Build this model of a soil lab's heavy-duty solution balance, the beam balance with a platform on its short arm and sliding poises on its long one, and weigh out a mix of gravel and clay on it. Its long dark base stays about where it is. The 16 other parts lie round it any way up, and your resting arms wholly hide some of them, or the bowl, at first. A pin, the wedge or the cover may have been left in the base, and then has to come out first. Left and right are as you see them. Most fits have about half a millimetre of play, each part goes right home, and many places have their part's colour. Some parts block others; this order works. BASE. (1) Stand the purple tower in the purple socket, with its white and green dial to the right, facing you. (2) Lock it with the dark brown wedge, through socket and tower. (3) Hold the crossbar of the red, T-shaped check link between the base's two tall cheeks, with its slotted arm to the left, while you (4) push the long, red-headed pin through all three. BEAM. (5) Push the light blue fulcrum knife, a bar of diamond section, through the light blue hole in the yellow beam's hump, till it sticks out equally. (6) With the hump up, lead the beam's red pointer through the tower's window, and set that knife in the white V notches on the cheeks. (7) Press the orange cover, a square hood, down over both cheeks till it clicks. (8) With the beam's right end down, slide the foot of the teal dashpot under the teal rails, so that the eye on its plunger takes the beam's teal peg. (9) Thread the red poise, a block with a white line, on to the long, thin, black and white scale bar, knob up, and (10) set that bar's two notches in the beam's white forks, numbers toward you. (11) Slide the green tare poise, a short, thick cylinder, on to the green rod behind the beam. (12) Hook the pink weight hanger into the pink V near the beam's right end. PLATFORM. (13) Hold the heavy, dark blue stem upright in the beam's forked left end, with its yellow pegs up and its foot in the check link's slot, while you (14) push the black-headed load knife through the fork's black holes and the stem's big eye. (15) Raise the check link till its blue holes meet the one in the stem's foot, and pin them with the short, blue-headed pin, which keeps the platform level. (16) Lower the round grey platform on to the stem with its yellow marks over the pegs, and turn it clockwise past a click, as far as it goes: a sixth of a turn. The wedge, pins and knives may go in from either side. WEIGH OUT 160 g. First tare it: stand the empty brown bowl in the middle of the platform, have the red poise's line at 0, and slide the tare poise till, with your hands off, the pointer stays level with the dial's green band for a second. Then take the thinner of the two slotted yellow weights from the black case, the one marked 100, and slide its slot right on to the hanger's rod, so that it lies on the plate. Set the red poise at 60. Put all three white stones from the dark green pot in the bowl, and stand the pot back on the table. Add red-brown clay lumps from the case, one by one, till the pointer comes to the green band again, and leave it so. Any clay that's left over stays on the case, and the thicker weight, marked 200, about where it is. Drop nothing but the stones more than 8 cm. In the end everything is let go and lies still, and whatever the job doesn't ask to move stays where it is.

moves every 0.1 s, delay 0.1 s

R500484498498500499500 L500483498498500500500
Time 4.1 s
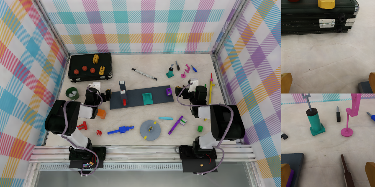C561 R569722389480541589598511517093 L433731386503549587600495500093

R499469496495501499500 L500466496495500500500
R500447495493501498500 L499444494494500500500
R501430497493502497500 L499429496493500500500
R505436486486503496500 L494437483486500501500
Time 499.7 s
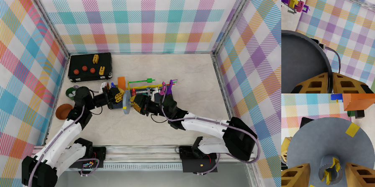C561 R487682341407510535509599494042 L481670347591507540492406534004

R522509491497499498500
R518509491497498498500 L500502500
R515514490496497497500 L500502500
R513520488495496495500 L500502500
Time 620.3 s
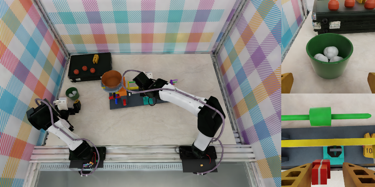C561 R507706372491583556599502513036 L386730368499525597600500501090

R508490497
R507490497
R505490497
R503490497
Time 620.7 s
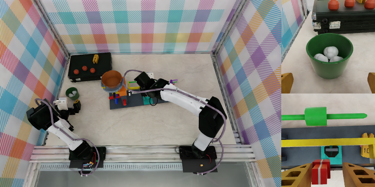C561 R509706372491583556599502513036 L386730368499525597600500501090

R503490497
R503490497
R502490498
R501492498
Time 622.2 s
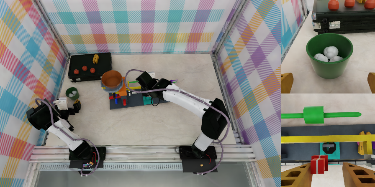C561 R510703370490583555599503514036 L386730368499525597600500501090

R498467488503501502500
R499465491503502502500
R506464493502502502500 L501501504
R514462495502501501500 L501501508
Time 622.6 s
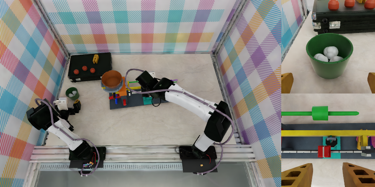C561 R510695366488583555599504516036 L386730368499525597600500501090

R527470495503499502500 L501502513
R536478494504497504500 L500500517
R544488494503495504500 L500497519
R543497494503493504500 L498495519503500502500
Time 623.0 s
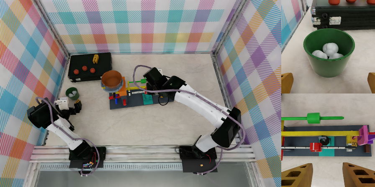C561 R522687363485581557598507516036 L387733370499528596600498501090

R532498497503491505500 L498494518503500502500
R528498499504489505500 L498494518504500502500
R526495500505488506500 L498492518504501503500
R528494499506488507500 L498492517504501503500
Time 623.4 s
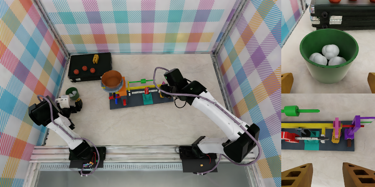C561 R536688361481580557598509519036 L387734372499529596600497502090

R517494500505489506500 L498489516505501503500
R516494500506488506500 L499491515504501502500
R519495500505487506500 L499492516504500502500
R527497499505487506500 L499491517504500503500
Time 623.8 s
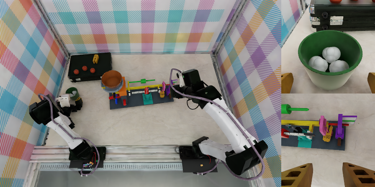C561 R547687360475578558596513525036 L387735375499528596600497502090

R518494499505488505500 L499492515504501503500
R515496496505486505500 L498491515505501503500
R518498494503485505500 L498491515505501502500
R529501492502486506500 L499491517505501503500
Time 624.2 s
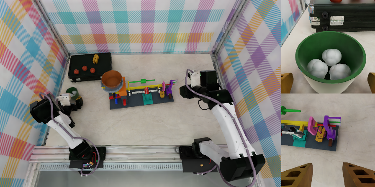C561 R558685360469574560594516530036 L386736377499529596600497502090

R518500492502486505500 L500488516505501503500
R513499491502484506500 L500488516505501503500
R515499491502482507500 L499489516505501503500
R524498493502485507500 L499490516505501503500
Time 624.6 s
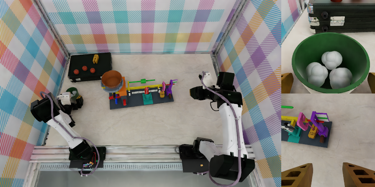C561 R570686358463572559592519534036 L386736379499529596600497502090

R517494495503486506500 L499491515505501503500
R509489496505485506500 L500490512504501503500
R506488496505486506500 L500489511505501503500
R508490497504488507500 L500488511505501503500
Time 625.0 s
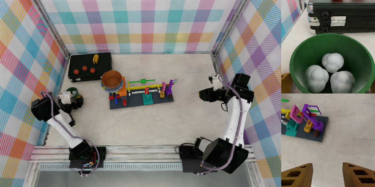C561 R580687357458571557589521540036 L386737380499529596600497502090

R507492498503490507500 L500488511505501503500
R502492498503491507500 L500488511505501503500
R500491498503492506500 L500489509504501502500
R500491499503494506500 L499492505503500502500
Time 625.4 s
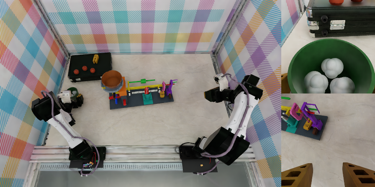C561 R586687356453569555586522546036 L386735382499527596600499501090

R501491500502495506500 L499495502
R502492500502495507500 L500497501
R502492501502495507500 L500498501
R499493501501496507500
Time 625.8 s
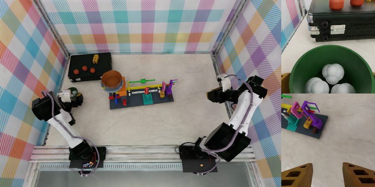C561 R588686355451568555585521549036 L386734383499525597600500501090

R495492501501497507500
R494492501501498507500
R494492502501498506500
R495492503501499506500
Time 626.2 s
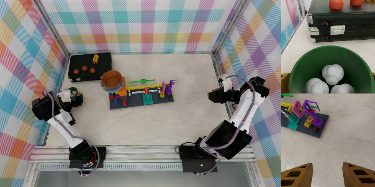C561 R589686355450568554583522551036 L386734383499525597600500501090

R495492503501499506500
R495494502501499506500
R496497501500499504500
R498498500
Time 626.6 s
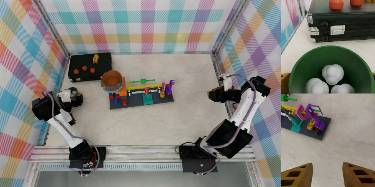C561 R588685355447565554582524552036 L386734383499525597600500501090

hold
hold
hold
hold
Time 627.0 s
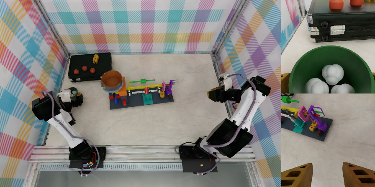C561 R588684355445564554581526552036 L386734383499525597600500501090

hold
L500500500500500500460
L500500500500500500460
L500500500500500500460
L500500500500500500460
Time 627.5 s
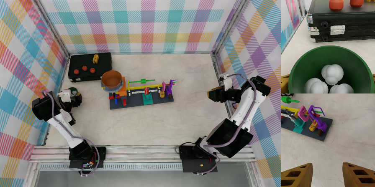C561 R588684355445564554581526552036 L386734383499525597600500501075

L500500500500500500460
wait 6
L500496500
L500492500
L500488500
L500485500
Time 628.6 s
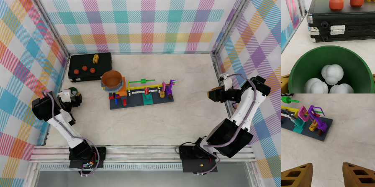C561 R588684355445564554581526552036 L386734383499525597600500502075

L500482500
L500480500
L502479499
L503477499
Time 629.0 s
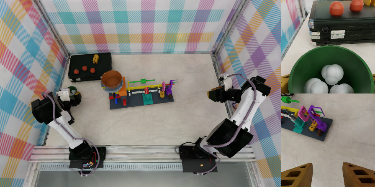C561 R588684355445564554581526552036 L386730383498526597600499502075

L506474498
L510473497500499499490
L516470496
L521470494498498496490
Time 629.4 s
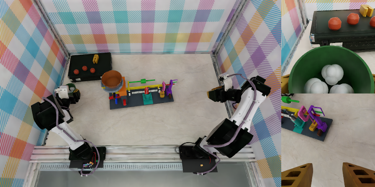C561 R588684355445564554581526552036 L387722383498524597600501502075

L527467491497496495490
L530465489495495494490
L533461487494493493490
L533460486493492492490
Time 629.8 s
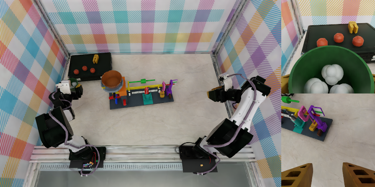C561 R588684355445564554581526552036 L397706383498522598600500502075

L532460487492491491490
L529456490491489492490
L527453490492488492490
L526452488492488493490
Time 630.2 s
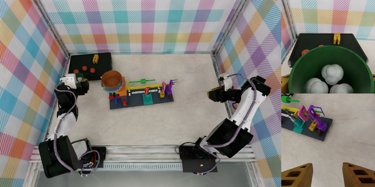C561 R588684355445564554581526552036 L412689381497525597600494504075

L525453486492487493490
L524452486492487494490
L527454485493486494490
L529455483494485494490
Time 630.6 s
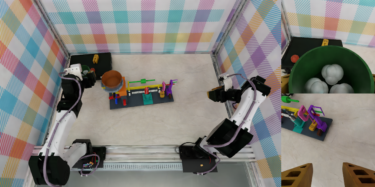C561 R588684355445564554581526552036 L428669379495531595599488510075

L528471484494484494490
L525487487493483495490
L521499488492482496490
L522502489493482496490
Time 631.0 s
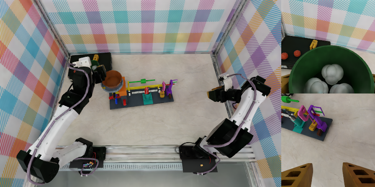C561 R588684355445564554581526552036 L442661376492535593597483515075

L523498489496483496490
L523496489498483495490
L509496491500485497490
L510497492500485497490
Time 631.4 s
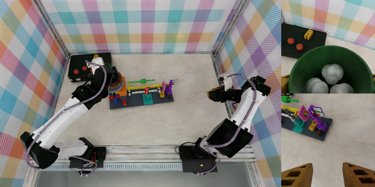C561 R588684355445564554581526552036 L458662373486542589595480524075

L513497491500485497490
L521495492500487497490
L516497492499489498490
L506499492499489500490
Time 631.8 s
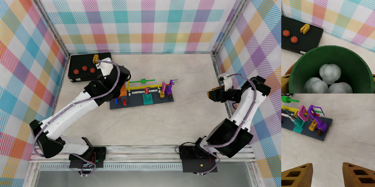C561 R588684355445564554581526552036 L468662372483545588592475531075

L501498493500489501490
L502498493500490502490
L501498494500491503490
L498498495500492504490
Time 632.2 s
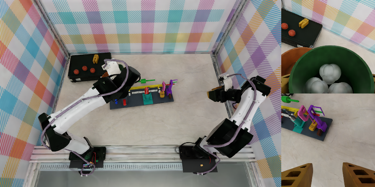C561 R588684355445564554581526552036 L472662371480547586589472536075

L494500496501493504490
L492501496501494505490
L493502497501495505490
L495503498501495505490
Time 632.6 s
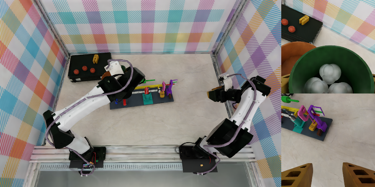C561 R588684355445564554581526552036 L474663370479549585588471539075

L495503498501495506490
L493500498501496506490
L491497499502496506490
L489495499502496506490
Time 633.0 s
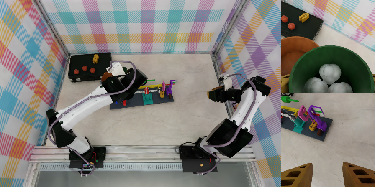C561 R588684355445564554581526552036 L476665369478549584587471540075

L489495499502496506490
L489495499502496506490
L491495499502497505490
L494497499501498504490
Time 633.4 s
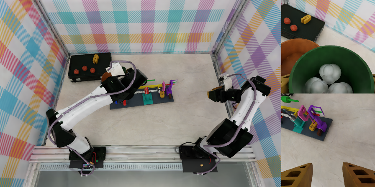C561 R588684355445564554581526552036 L474664369475548584587473541075

L497499500
hold
hold
hold
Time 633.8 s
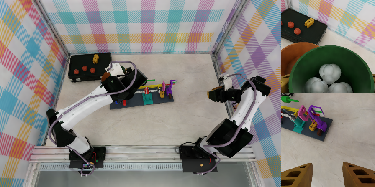C561 R588684355445564554581526552036 L473664369472547584587475542075

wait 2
L500500500498500494490
L499500501496500489490
L500501500494500483490
L500502500491501478490
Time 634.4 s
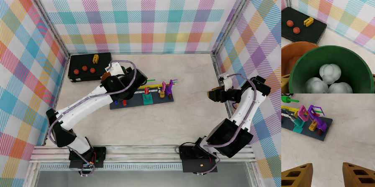C561 R588684355445564554581526552036 L474664369474548584586472543075

L499502499490501475490
L499499498490502473490
L500497495490502471490
L501494494491503470490
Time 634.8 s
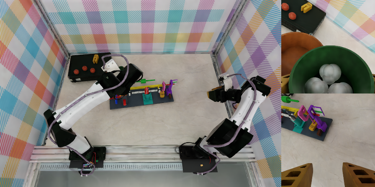C561 R588684355445564554581526552036 L473666370483559579579461547075

L502492494491503469490
L503492494492503469490
L505493495492503470490
L506493496493504471490
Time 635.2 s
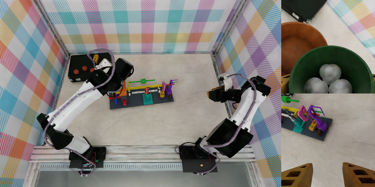C561 R588684355445564554581526552036 L471666370496568573568449552075

L507494497493504471490
L507494498494505472490
L508495498495505471490
L509495498495505471490
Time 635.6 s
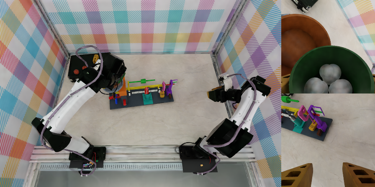C561 R588684355445564554581526552036 L469666370509574567556441558075

L511494499496505471490
L512491500497506471490
L513490500497506472490
L513488500498506473490
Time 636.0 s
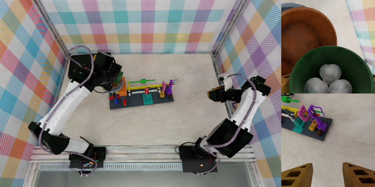C561 R588684355445564554581526552036 L467669370521576561543437564075

L513487500499506474490
L512486499500507474490
L511485499501507475490
L512484499501506475490
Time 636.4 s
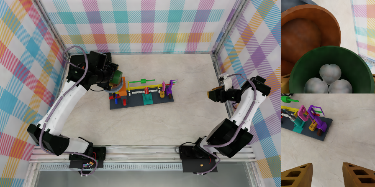C561 R588684355445564554581526552036 L466670371532576556532435569075

L512483499502507475490
L512483500502507475490
L511483499502506476490
L511481499502507476490
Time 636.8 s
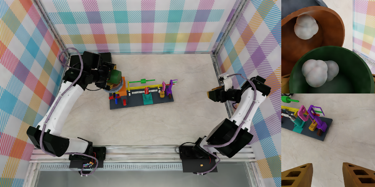C561 R588684355445564554581526552036 L465671371542573553522435572075

L511482498502507476490
L509484498501507477490
L510485497501507477490
L509485496501507478490
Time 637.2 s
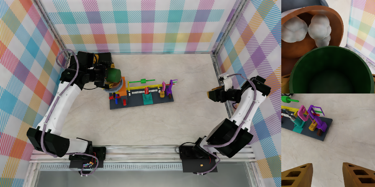C561 R588684355445564554581526552036 L464670373552568552511434575075

L509486495500507478490
L508486495500508478490
L508486495501508478490
L507487495501508478490
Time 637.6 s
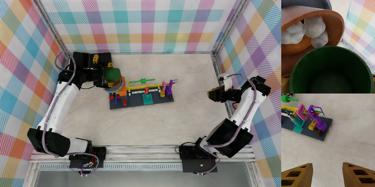C561 R588684355445564554581526552036 L463670373561562550502437577075

L507487495501507478490
L506486494501507479490
L506485494501507479490
L505485494501508479490
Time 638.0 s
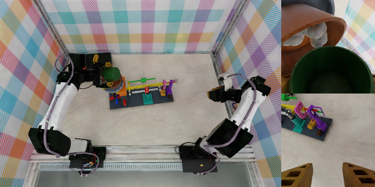C561 R588684355445564554581526552036 L462670374568555548492440580075

L506485493502508483490
L507486492503508486490
L509487492504508489490
L508488492504507490490
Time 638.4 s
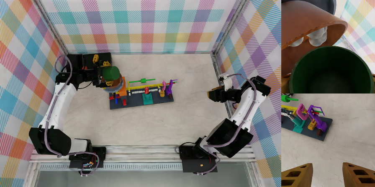C561 R588684355445564554581526552036 L462669375573550547487443581075

L506490492504507491490
L506490492504507492490
L506490492504506493490
L506489492504506494490
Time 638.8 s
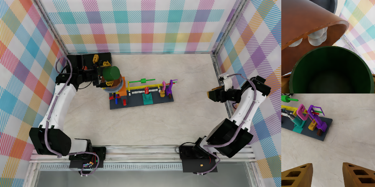C561 R588684355445564554581526552036 L462669374575547546486443581075

L505490493503505495490
L504492496502504497490
L503496498501502498490
L502499499
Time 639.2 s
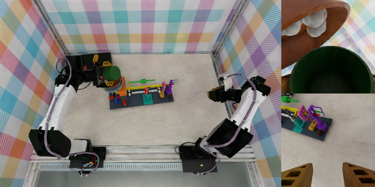C561 R588684355445564554581526552036 L464667373579543544487441580075

hold
hold
hold
hold
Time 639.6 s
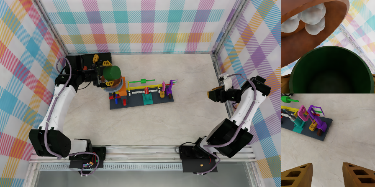C561 R588684355445564554581526552036 L464666373580542544487441580075

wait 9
L499491500
L499482500
L489478500504501507490
L479477499507502513490
L469488500509502520490
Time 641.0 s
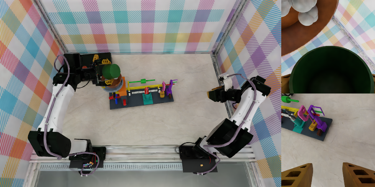C561 R588684355445564554582526552036 L462658372579541546489435575075

L464503500508502523490
L463513498507502525490
L463514497507503526490
L463514498508504526490
